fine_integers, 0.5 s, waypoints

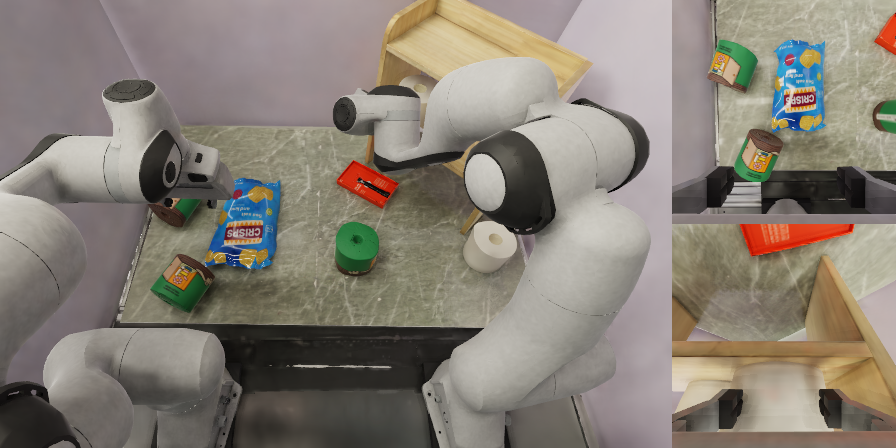R 649 -179 253, 58 -58 -57, 70 71 0, 59. L 326 303 315, -1 2 -100, -2 -100 -2, 78. Camera -102 18 952, 51 -3 -86, -1 -100 3
64877,-17893,25260,8446,20470,-4373,5925,32612,30306,31522,-31252,343,110,7800

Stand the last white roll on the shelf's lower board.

53532,-18868,24576,8014,21087,-4030,5940,32612,30309,31523,-31252,342,110,7800
